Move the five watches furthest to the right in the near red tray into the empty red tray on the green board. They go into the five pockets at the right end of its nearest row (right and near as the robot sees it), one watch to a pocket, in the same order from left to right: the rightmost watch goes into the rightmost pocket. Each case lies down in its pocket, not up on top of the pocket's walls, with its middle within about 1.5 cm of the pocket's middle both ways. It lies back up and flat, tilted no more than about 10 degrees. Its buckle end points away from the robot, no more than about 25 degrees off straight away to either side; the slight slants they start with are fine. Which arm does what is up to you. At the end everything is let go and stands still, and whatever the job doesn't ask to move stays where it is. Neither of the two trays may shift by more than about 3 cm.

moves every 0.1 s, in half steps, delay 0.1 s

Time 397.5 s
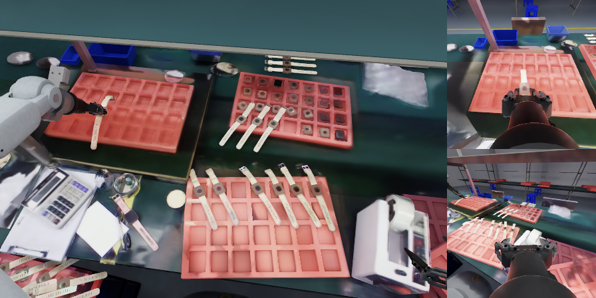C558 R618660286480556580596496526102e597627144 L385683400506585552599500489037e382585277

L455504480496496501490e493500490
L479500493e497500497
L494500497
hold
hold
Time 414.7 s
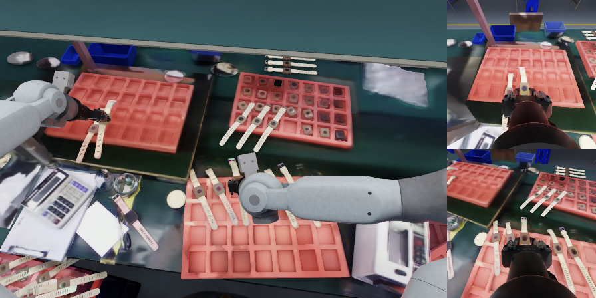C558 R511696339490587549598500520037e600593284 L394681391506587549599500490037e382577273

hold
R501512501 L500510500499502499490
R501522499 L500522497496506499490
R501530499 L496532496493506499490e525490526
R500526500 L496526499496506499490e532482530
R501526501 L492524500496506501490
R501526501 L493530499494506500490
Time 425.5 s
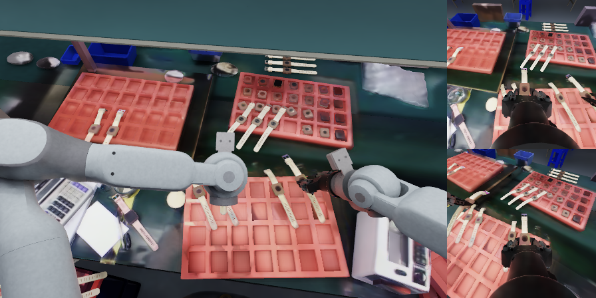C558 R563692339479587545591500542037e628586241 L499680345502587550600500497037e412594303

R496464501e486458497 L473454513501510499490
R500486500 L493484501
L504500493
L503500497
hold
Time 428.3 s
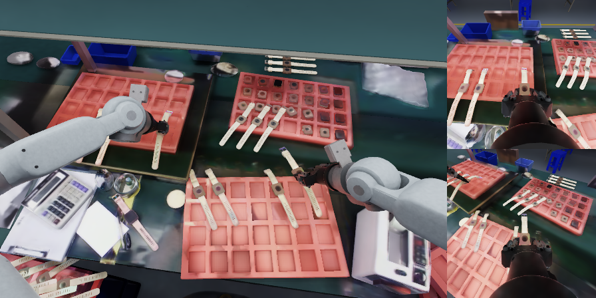C558 R557685343479585548591499541037e623579246 L446683382506586550599499490037e381596281

R354512535506512503490e415480627
R342530508501514501490e398494633
R346546476494516500490e391508626
R363554450489516500490e396520606
R395550443489514500490e415524579
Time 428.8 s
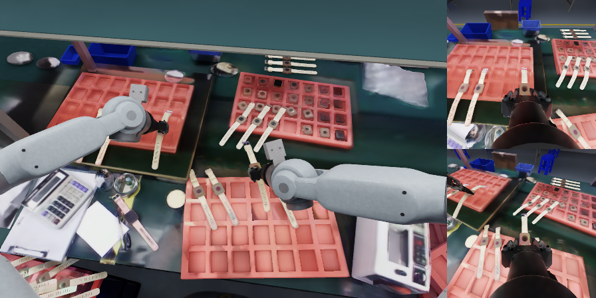C558 R522691346486584552597500526037e602575275 L446683382506586550599499490037e381596281

R436532456493508499490e445518547
R475514480e479510518
R494502497
hold
hold
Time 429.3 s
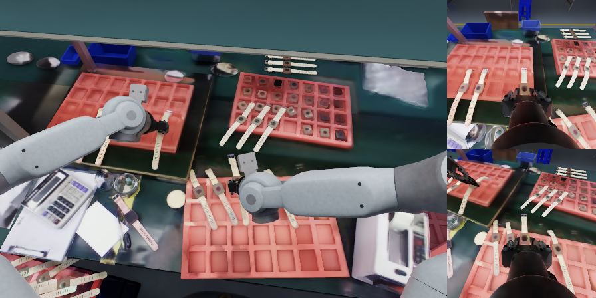C558 R511697339489587549598500522037e591578284 L446683382506586550599499490037e381596281

hold
R500512500 L499512501500502500490
R501524499 L497522503
R503532497 L496532501499504501490
R501524499 L499524501e508486506
R500524500e507526507 L501522501e510482507
R501528501e506530509 L503524500500504500490
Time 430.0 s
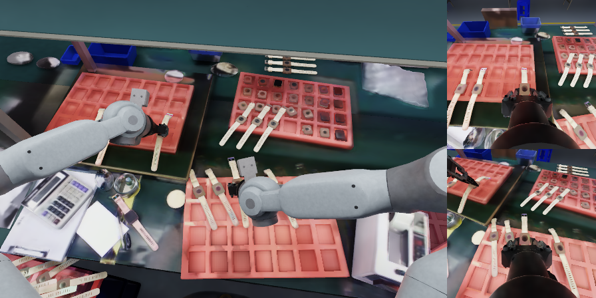C558 R511701339490587549598500521037e590581286 L444688383506587550599500488037e382596282

R503532500 L501530499
R503522503 L500524497499502499490
R500524500 L501522499e510488507
R499528501 L503524500500502500490e513484510
R500532500 L501528499
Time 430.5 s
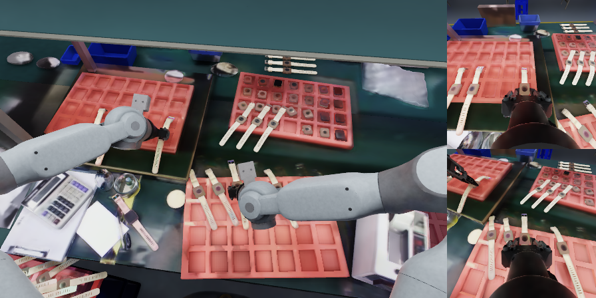C558 R511708339489587549598500521037e590587288 L445694383508586550599499485037e383595283

R501526501 L501522499
R501520501 L501520499
R500512500500500500514 L506512500500502500514
R499504501500500500506 L503506500500500500506e510484507
R500498503500498500507 L503498500500500500507e510480504
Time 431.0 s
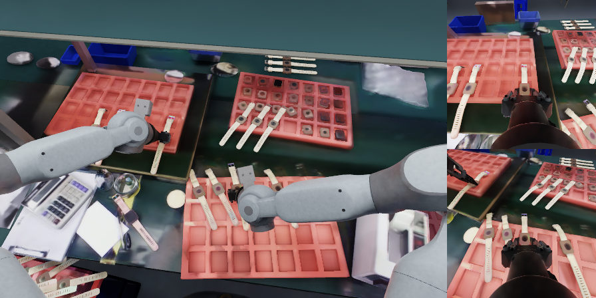C558 R511713339490587549598500521041e589590290 L444698383508586550599500485041e384595284

R499496501 L504496499
R500468494 L504472490
R501440487 L503450483
R504430473 L501440476
R507436462 L502448462e483464466
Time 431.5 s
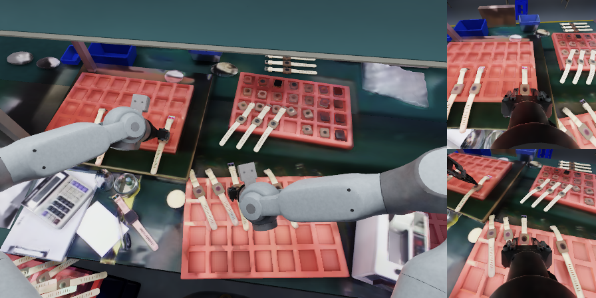C558 R512705337489587549598500521045e591586287 L444691382507586550599501485045e384590282

R504464470 L503472472e493472479
R500488489 L504494487
L504508493
L506504497
L504502496
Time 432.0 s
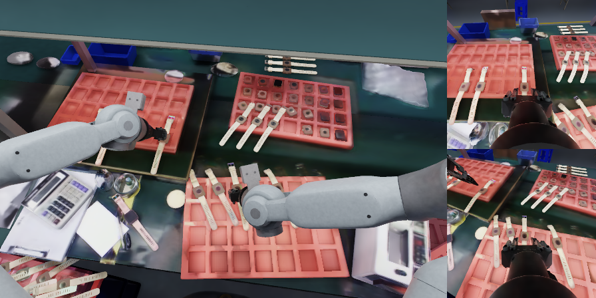C558 R512699333489587549598500522045e594581284 L443685378507586550599500485045e382586278

L503502497
hold
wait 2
R517500509e513498490
R559498528506494500500e541490465
R609498544508488500500e575482431
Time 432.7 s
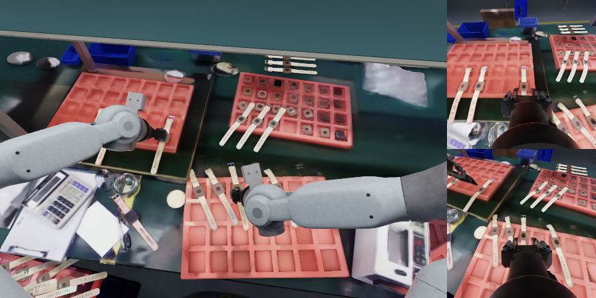C558 R515699334488586549597500523045e597581281 L444685378508586550599500485045e382586278

R648510527504488499500e594484407
R653518500499490499500e591492398
R630524478493492499500e574500407
R585518478494494500500e545502438
R537508492e518502473
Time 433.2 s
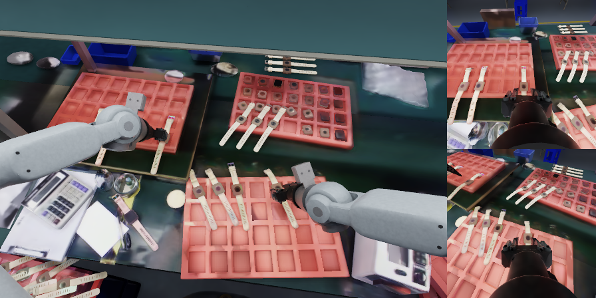C558 R544702335483586548594500534045e615579262 L444685378508586550599500485045e382586278

R508500500
hold
R500498503
R500498503
R500498503
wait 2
L508498503e504500504
L530498510506498500500e516498518
L561492519511496500500e532494535
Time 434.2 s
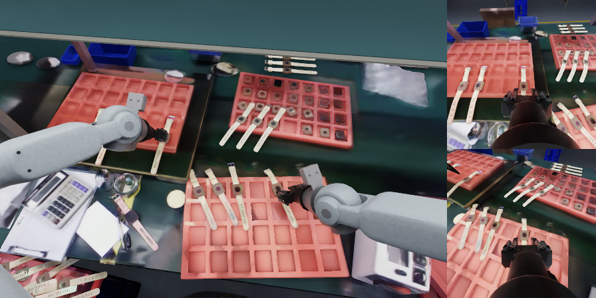C558 R549703334483587547594500535045e618579258 L445686378507586550599500485045e384586280

L590494514511496500500e551494551
L616498509513494501500e568496562
L633506495511492500500e580502570
L647516469508490497500e593508571
L644524447507486496500e602514568
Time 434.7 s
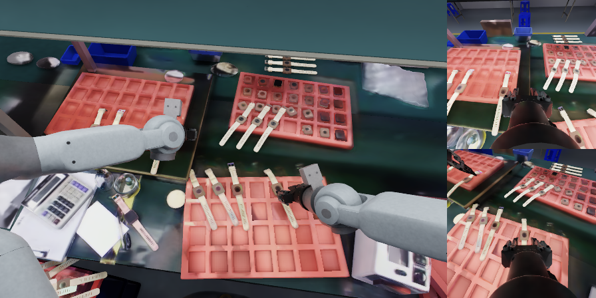C558 R549703334483587547594500535045e618579258 L470686380503580560600501494045e399586293

L642536418501484496500e609520564
L632544394494484494500e612528558
L618546377490482496500e609532547
L597546370487482499500e605534537
L580542367486484500500e595534527
